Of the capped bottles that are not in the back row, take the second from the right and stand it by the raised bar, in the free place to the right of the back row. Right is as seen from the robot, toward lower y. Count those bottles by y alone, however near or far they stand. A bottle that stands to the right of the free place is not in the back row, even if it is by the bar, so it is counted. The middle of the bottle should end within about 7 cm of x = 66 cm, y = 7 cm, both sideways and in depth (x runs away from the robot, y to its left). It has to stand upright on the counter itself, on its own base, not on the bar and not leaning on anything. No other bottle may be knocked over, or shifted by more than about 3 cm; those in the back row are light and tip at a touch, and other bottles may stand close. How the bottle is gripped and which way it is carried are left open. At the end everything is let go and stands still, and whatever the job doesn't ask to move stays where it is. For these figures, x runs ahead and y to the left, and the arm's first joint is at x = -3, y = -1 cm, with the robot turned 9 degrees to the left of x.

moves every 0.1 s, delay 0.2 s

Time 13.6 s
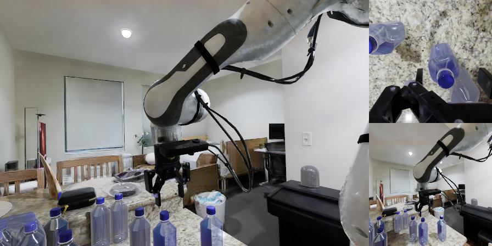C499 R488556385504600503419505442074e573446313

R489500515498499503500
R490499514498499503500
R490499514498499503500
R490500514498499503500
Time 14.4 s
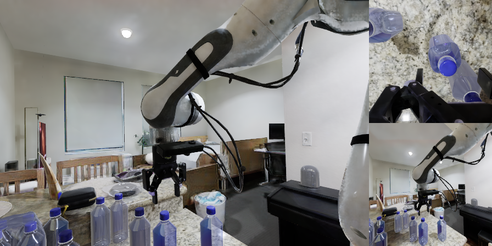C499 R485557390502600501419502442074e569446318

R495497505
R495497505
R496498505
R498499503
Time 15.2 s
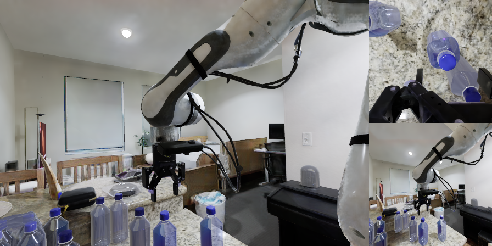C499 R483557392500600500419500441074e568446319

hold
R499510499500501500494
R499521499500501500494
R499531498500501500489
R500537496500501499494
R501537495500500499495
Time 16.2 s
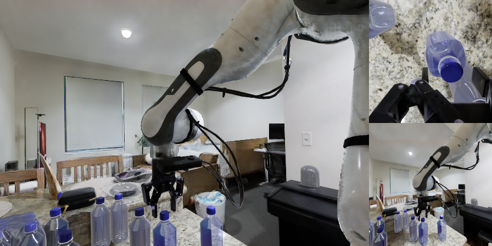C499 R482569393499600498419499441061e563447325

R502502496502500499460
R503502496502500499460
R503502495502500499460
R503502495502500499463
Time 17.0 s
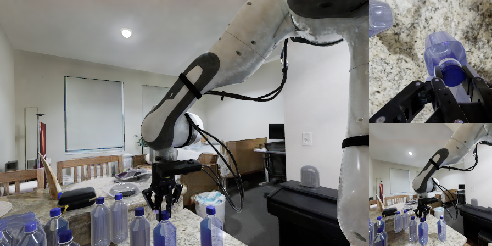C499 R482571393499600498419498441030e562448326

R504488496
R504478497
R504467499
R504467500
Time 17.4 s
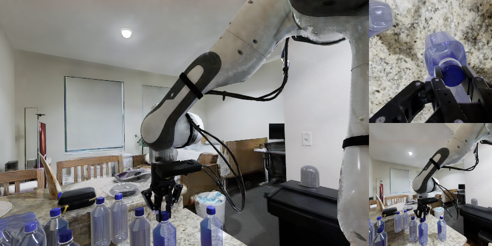C499 R482571392499600500420499440030e563447325

R503470500
R503475500
R502480500
R502482500
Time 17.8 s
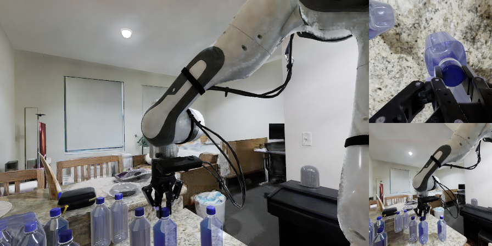C499 R482568391499600500420499440030e564447323

R502483500
R501484501
R500487501
R500493501
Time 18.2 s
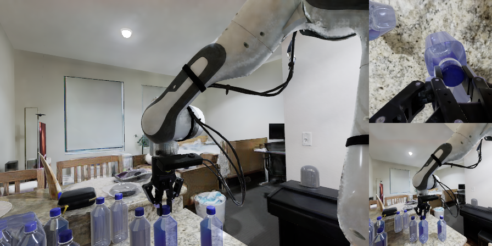C499 R483566391499600500419500441030e565447322

hold
R500502501
R500503501
R500503501
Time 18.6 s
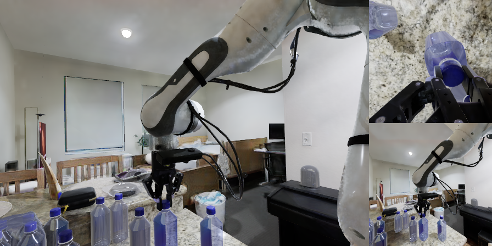C499 R483562391500600501419500441030e566447321

R500503501
R499503501
R499503501
R499503501
R499502501
R498501501
R498500501
R498499501
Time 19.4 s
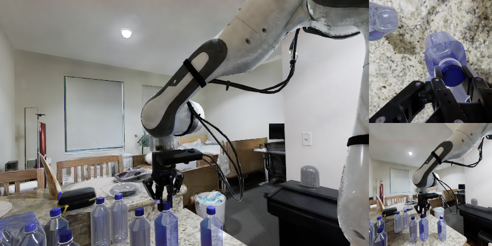C499 R483563391500600500419500441030e566447321

R498499501
R503499511
R509500520
R512500534
R513501544
R510501541
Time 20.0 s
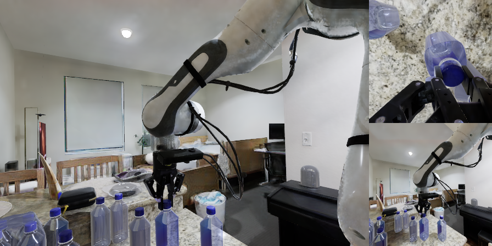C499 R484563394500600500418500442030e566447322

R503502543
R495502544
R492502541
R486502542
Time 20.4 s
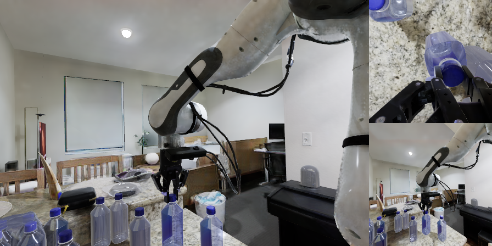C499 R487562406499600500418499443030e564448327

R482502542499498498490
R478501543499498498490
R473501543499498498490
R471501543499497498490
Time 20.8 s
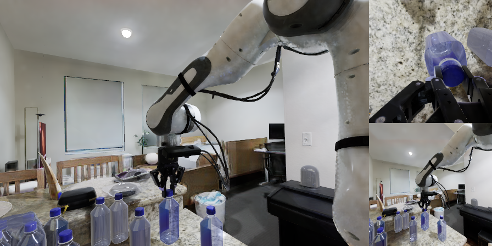C499 R482563418498600501418499443030e558450336

R469502541499497498490
R467503540499498498490
R466505538499498498490
R467505534499498498490
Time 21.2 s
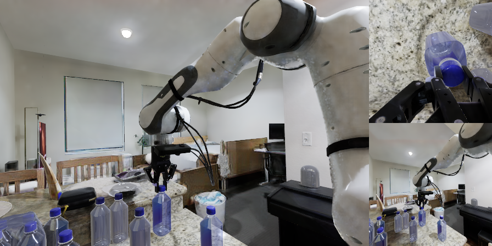C499 R474562429498600501418499443030e551455345

R476505524
R479508518
R482509514
R483509512
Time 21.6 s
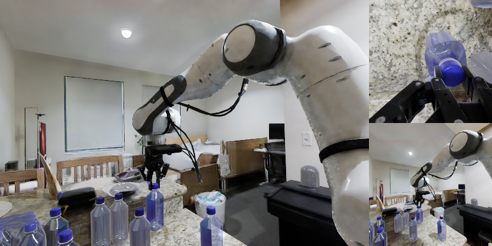C499 R466564439499600501418499443030e545462354

R486508510
R490509506
R494509503
R496509501
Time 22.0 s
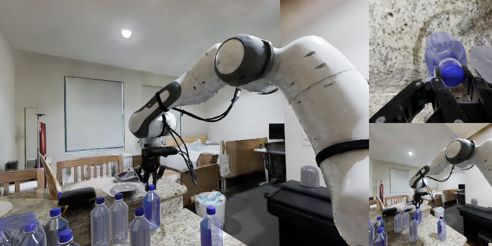C499 R462567443499600500419499442030e541466358

R497509500
R497509500
R497509500
R497507500
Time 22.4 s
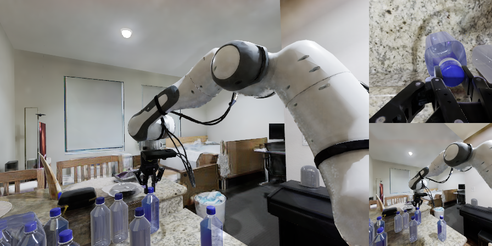C499 R461570443499600500419499442030e540468360

R497504500
R497502501
R497502500
R497502500
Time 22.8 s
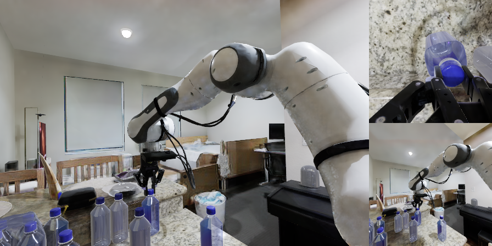C499 R461571443500600499419499442030e539469360

R498502500
R499502500
R499502500
R499502500
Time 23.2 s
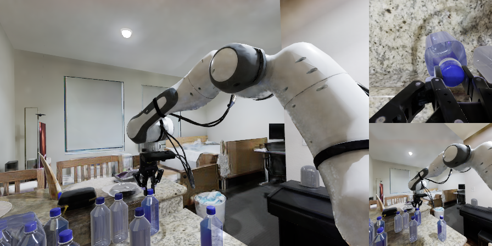C499 R460571444500600500419500441030e539469360

R500502500
R500502500
R500502500
R500502500
R500502500
R500502500
R500502500499500500540
R500501500499500500540
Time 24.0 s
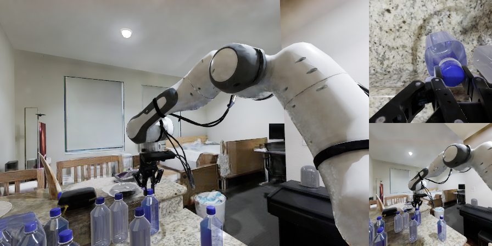C499 R460571444500600500419501441030e539469360

R500501500499500500540
R500500499499500500531
R501489499500500500530
R502478499500500500520
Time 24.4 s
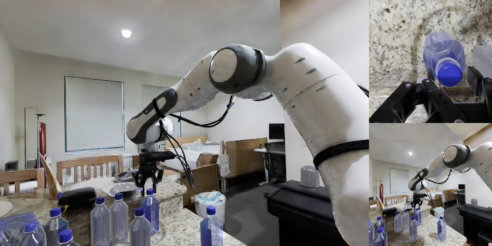C499 R460572444500600500419500441053e539469360

R504460496499500500519
R509446492499500499510
R515438484498500499509
R519436477
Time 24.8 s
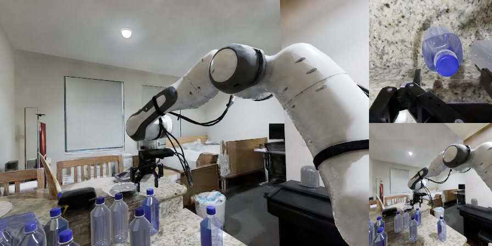C499 R458567445499600501419500441083e539469360

R518455478
R515474481
R512490484497500499500
R511500485496500499500
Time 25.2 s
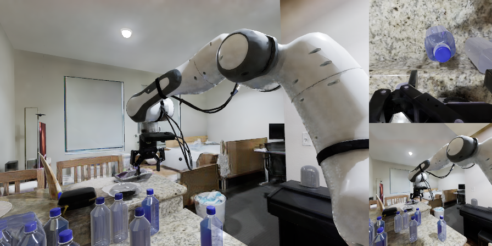C499 R460550443499600503419501441087e543464356

R510501486496500499500
R508499488
R505495491
R503494494
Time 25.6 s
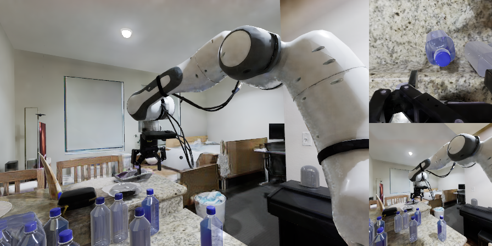C499 R462551441500600501419501442087e544463355

R502496497
hold
hold
R499502502
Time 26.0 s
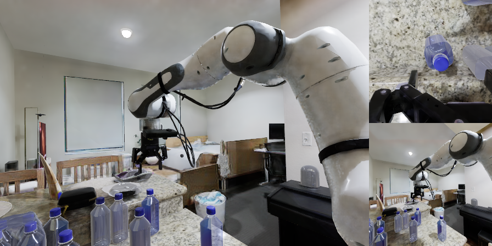C499 R463549439500600499418500442087e545462353

R498502502
R498501503
R498501503
R498501503
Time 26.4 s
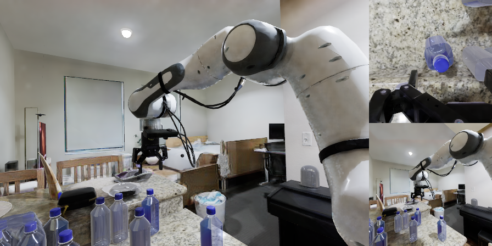C499 R463549439500600499419500442087e545461353

R498501502
R498501502
R498501502
R497501502
R498501502
R498501502
R497501502
R497500502
R497500502
R498499502
R498500501
hold
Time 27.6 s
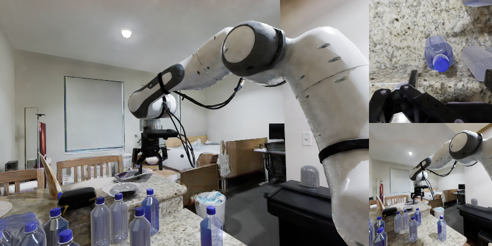C499 R463549439500600499419499441087e545462353

hold
hold
hold
hold
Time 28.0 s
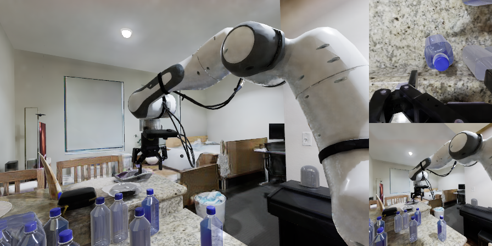C499 R463549440500600499419499441087e545462354

done
